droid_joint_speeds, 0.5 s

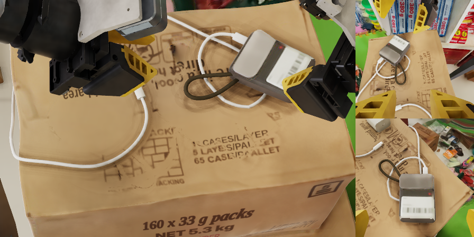R joints -10 106 66 -31 -46 -64, 394 -110 92, 35 67 -66, 88 -47 -2, 92. L joints 5 105 84 -71 49 91, 345 65 172, 5 -76 -65, -100 -8 1, 30. Camera -12 4 851, 39 4 -92, 1 -100 -4

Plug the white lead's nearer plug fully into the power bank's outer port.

done
